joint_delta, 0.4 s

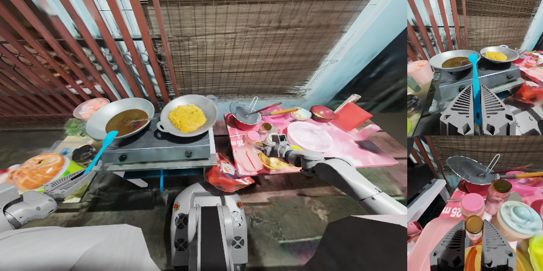R joints -88 -48 11 -119 50 -36 -7, 454 -357 -40, 69 10 -72, 14 -99 0, 52. L joints 136 18 -59 -121 -47 -4 -47, 223 488 171, 83 -25 -50, -29 -96 0, 20. Base. Head 0 54. Camera 55 23 619, 60 -1 -80, -3 -100 -1

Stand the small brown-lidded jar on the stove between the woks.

R483493554449545446482495 L500500500500500500500495 B500500500 E500500
